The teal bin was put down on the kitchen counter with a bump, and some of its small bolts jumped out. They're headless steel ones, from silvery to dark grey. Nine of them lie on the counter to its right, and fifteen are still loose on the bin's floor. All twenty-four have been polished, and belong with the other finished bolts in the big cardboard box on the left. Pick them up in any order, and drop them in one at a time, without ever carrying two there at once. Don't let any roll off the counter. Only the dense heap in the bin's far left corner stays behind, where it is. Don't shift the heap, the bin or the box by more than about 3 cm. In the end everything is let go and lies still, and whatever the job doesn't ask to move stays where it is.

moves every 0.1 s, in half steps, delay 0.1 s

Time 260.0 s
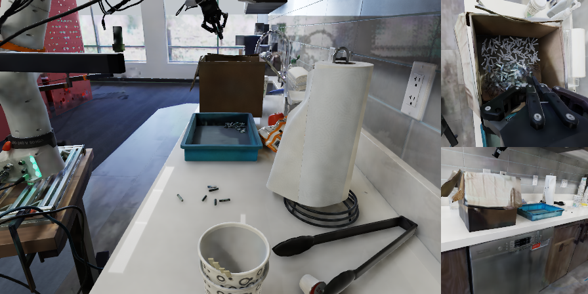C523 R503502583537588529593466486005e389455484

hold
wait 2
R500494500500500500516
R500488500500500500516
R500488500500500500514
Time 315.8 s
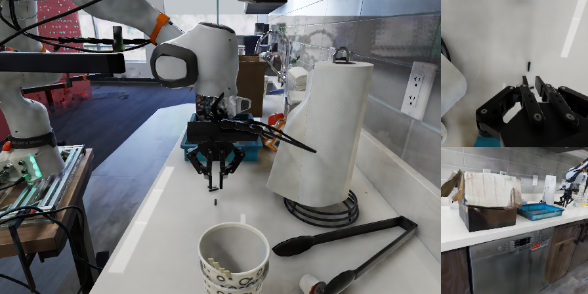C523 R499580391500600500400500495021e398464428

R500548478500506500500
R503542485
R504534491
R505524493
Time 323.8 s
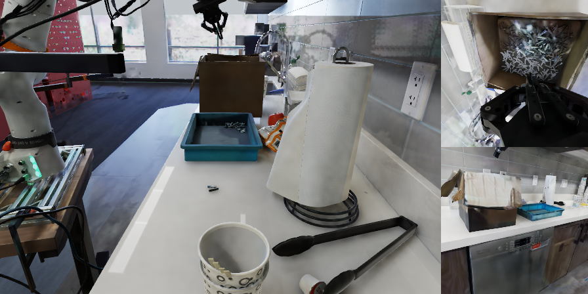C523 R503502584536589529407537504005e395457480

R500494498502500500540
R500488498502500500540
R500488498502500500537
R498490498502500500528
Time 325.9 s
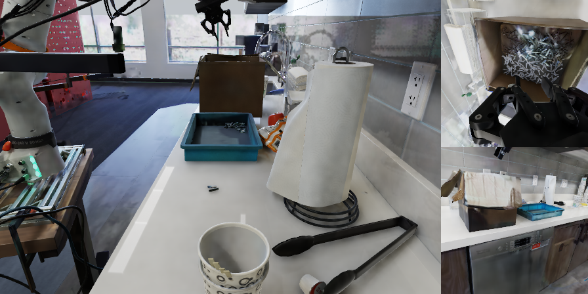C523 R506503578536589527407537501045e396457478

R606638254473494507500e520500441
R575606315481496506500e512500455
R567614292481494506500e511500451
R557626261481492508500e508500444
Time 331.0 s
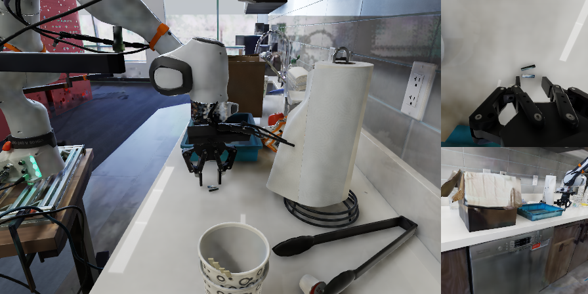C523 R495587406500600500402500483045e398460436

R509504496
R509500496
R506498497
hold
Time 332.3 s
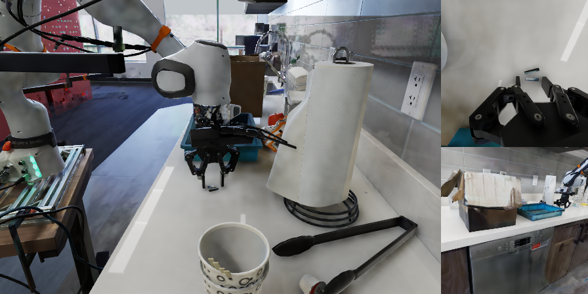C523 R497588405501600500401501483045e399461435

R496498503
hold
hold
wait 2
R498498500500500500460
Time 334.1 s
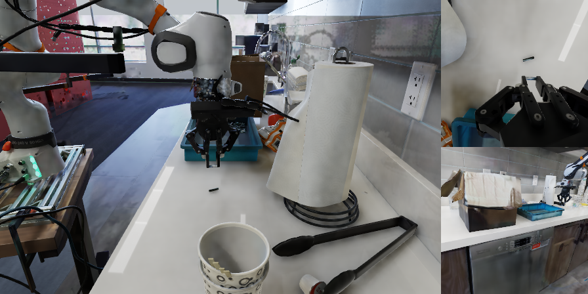C523 R497575408500600499402500483023e394456439

R497504505
hold
hold
R504498497
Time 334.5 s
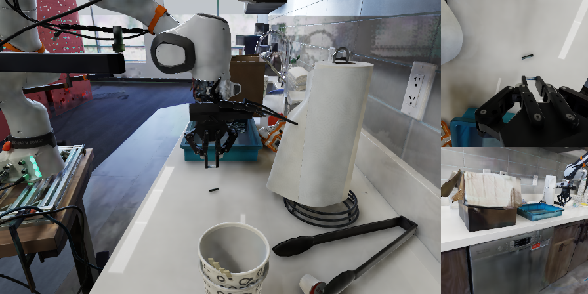C523 R496575409499600500401500484023e394456439

R504498497
R504498497
R504498499
R504498499
R504498499
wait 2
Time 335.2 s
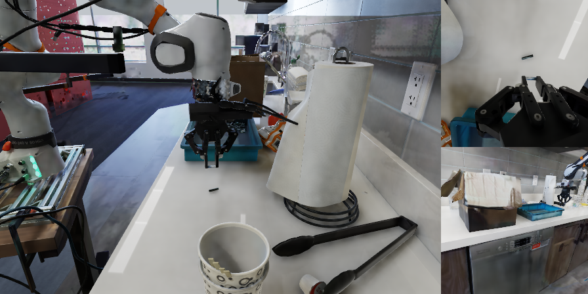C523 R496575409500600500401500483023e394456439

hold
hold
hold
hold
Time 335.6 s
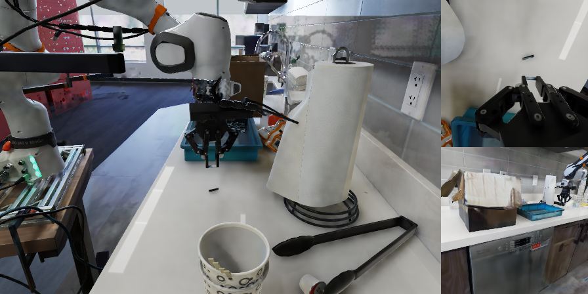C523 R496575409500600500401500483023e394456439

hold
R503498506e502500502
R516492521500504498490e503500507
R535480546499506496490e507500515
R558466579499510492490e511500524
R578450612498512490490e515500534
R594436643498516488490e516502542
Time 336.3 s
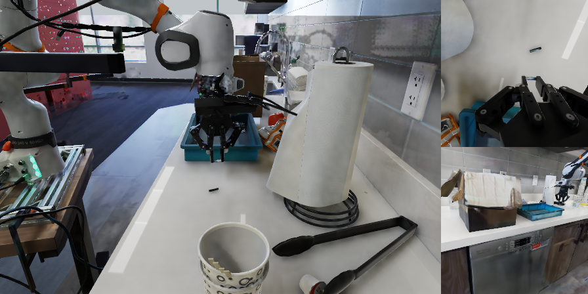C523 R501573416503600500401503484023e394456441

R604424674499518486490e517502550
R603414700501520484490e519502556
R597404724503522483490e517504560
R587398744507524482490e514504564
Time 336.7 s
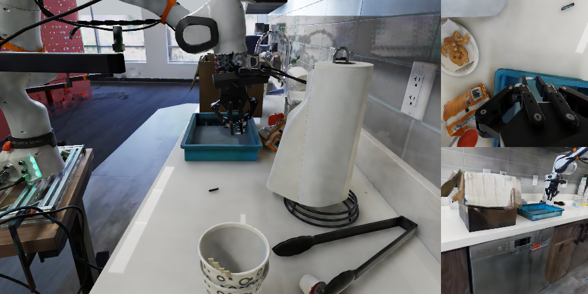C523 R516562443512599500401512491023e396455449

R571390761509526482490e513504567
R544422679506522491490e510506545
R531418687508522490490e509506547
R517412700511524492490e507506550
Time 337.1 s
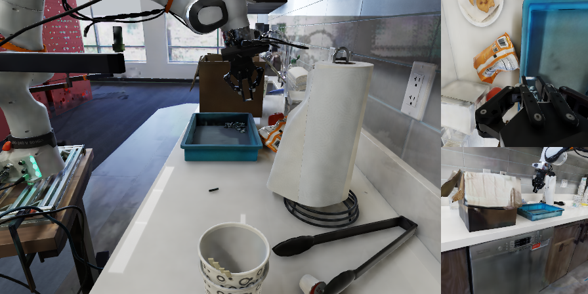C523 R526547482523597505403523501023e396455460

R507396741514526489490e503508560
R498420686511520494490e505508546
R482416697513520495490e501506549
R469412695515522495490e499506549
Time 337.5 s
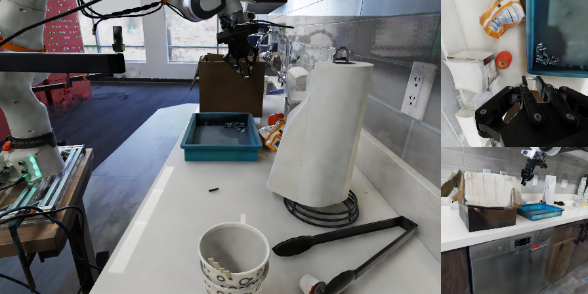C523 R526533517530595512405529511023e395455468

R455400718520524496490e496508554
R436394732522522498490e493508558
R423398720520522500490e490506555
R422406690518520501490e489506549
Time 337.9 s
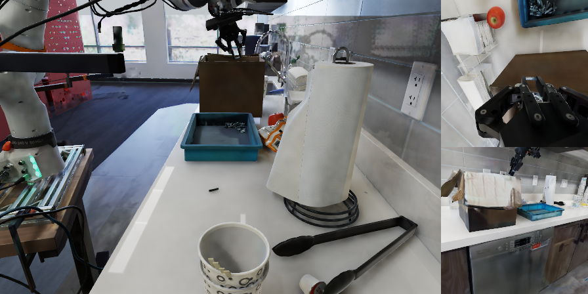C523 R518517552535591522407530523023e393454476

R429420654517520503490e492508542
R441436617515518503490e494508534
R456454581509516504490e499508525
R476472545505514505490e503508516
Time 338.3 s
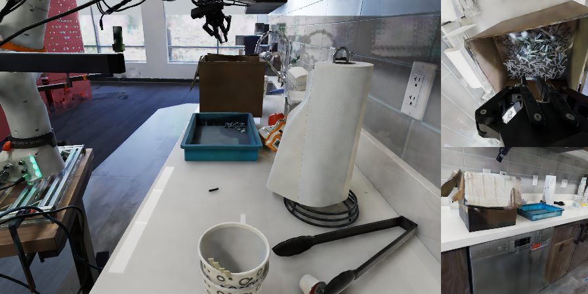C523 R505504580537588530409527531023e390454482

R494488513499510504490e508508509
R507500495496508503490
R512506486494508503490
R513508483494508503490
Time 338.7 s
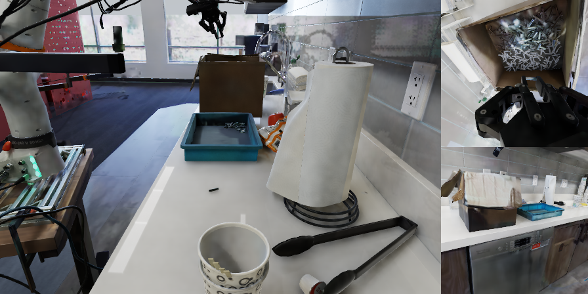C523 R501501585537587533409526534023e389454484

R513508483494508503490
R513508483494508503490
R512506488496506503490
R511506494
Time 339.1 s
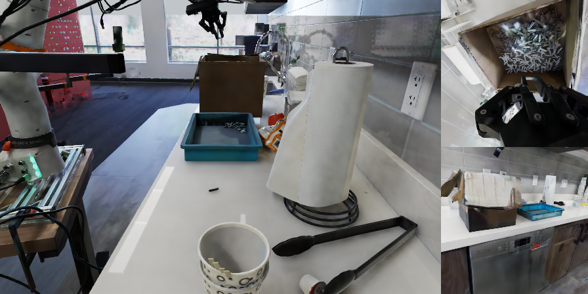C523 R502501584537588530410526535023e389454484

R508504500
R505504505
R501502506
R499500504
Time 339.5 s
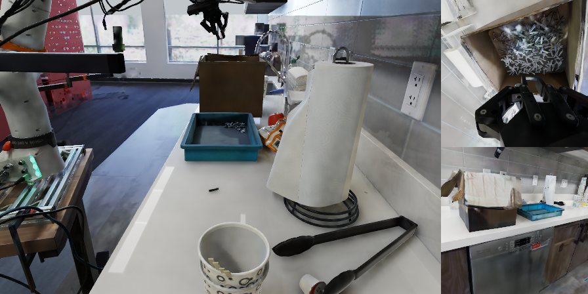C523 R503502583537588529410525537023e390455484

hold
hold
hold
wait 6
R498494498498500500514
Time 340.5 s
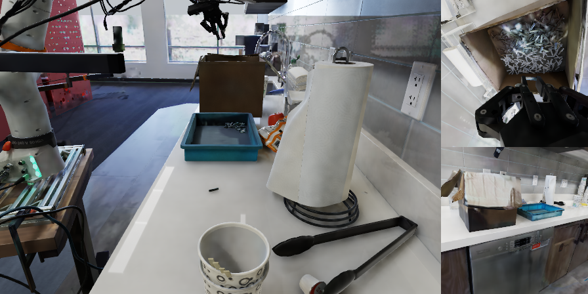C523 R503502584537588530410525536023e390455484

R498488498498500500513
R498488498500500500513
R498488500500500500505
R498494500
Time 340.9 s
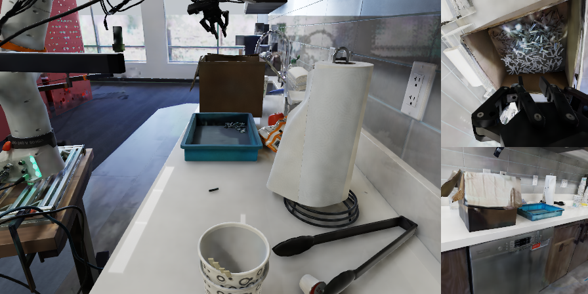C523 R503501583537588529410525537036e390455484

R498496500
hold
hold
hold
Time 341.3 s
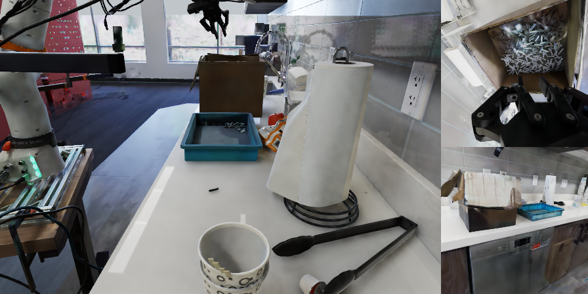C523 R503500583537588529410525537036e390455484

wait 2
R522520465498504502500e505500493
R584578362491516508500e523506473
R652658205483534519500e544512441
R637648232485530517500e541510446
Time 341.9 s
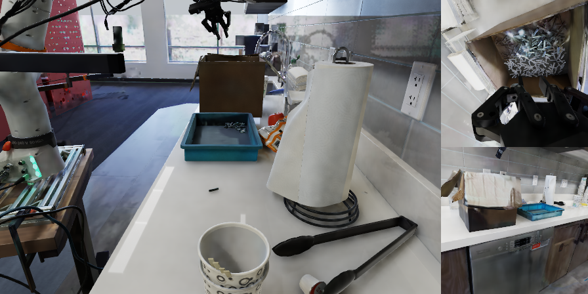C523 R508504574536590525412525540036e392456482

R589608314492520514500e531510460
R584646230493530520500e534512441
R546606310496522513500e517504458
R551678122493542526500e527508416
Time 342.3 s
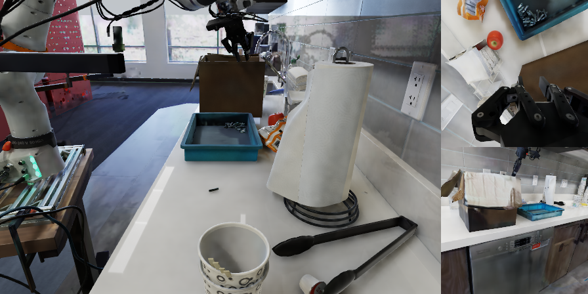C523 R526524533530595511417520553036e398458474

R532640205497532519500e520506433
R517600295500520510500e512504453
R481640192499534518500e513508426
R473604281500526512500e505502448
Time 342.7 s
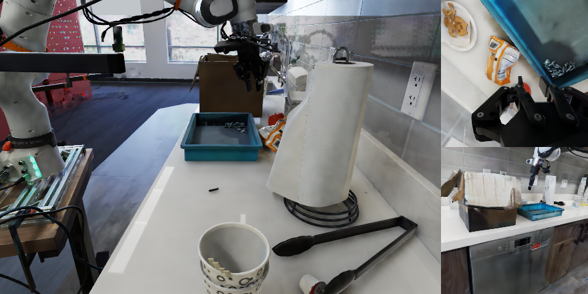C523 R532544487520598502426514566036e402460463

R418660131502546522500e505508409
R432622222503534514500e503506430
R450584320503522507500e499502453
R408598283506530509500e497506442
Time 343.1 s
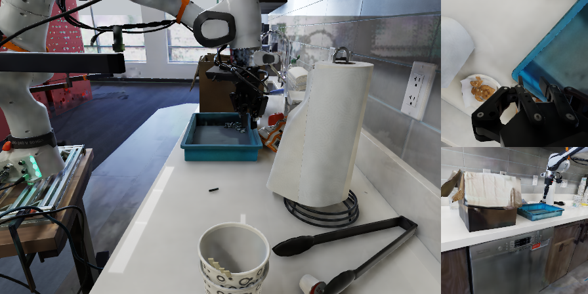C523 R522563440508600498439507579036e403461453

R370608262507538513500e492504434
R387590297506530509500e490502445
R401576331505524505500e491504451
R453544421504512499500e494502477
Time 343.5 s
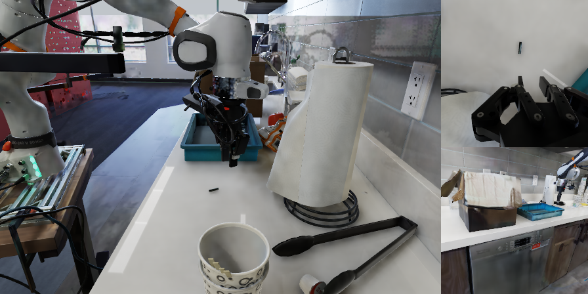C523 R506576407499600499452500588036e403462444

R486522482501506496500
R506510511501502494500
R511506514500500492500
R508506509500500492500
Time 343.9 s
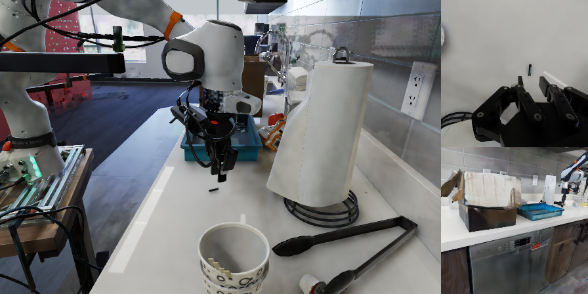C523 R501579400497600500455499589036e403462441

R507506505500502492500
R502506502
hold
hold
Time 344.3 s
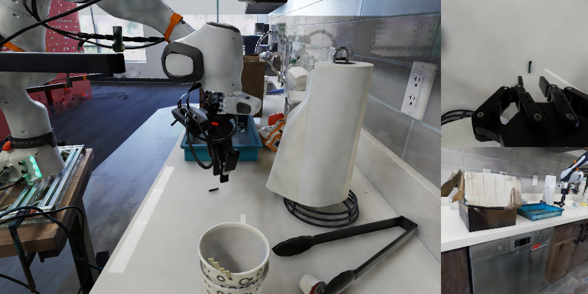C523 R502580401500600500456500590036e403462441

R496496501
R496494501
R496494501
R498494500
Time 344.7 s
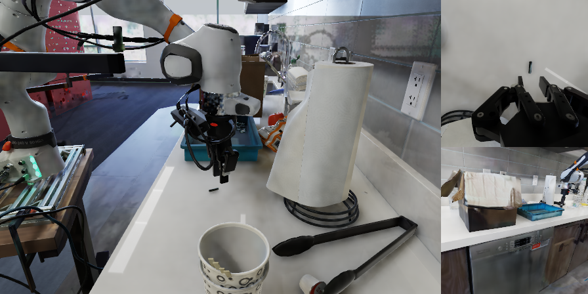C523 R502580401500600500456500590036e402462442

hold
hold
hold
hold
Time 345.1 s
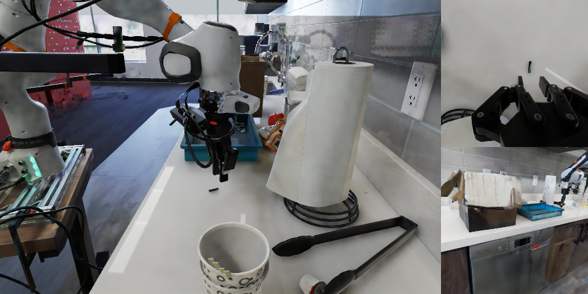C523 R502580401501600500456500590036e402462442

hold
R489520498500498502484
R479540496500498502484
R480548493500498500488
R487550494
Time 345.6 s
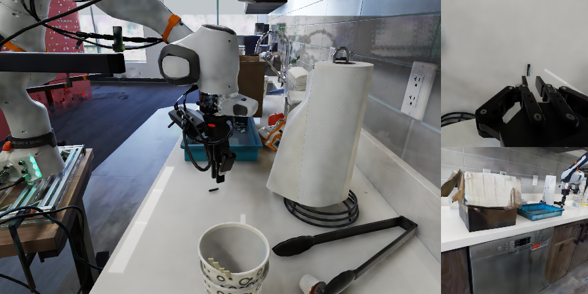C523 R500582401500600500455500589021e402462442

R497542494
R505534495
R509526494
R513522493
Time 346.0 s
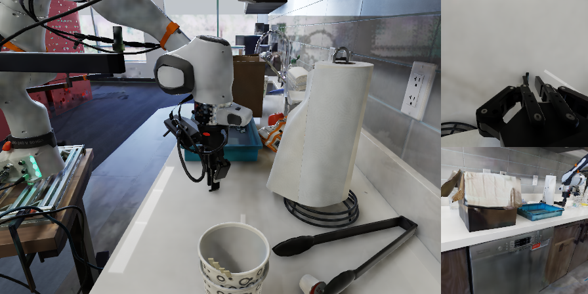C523 R497586401500600500455500589020e402462442

R513518493
R513516493
R513514493
R513514493
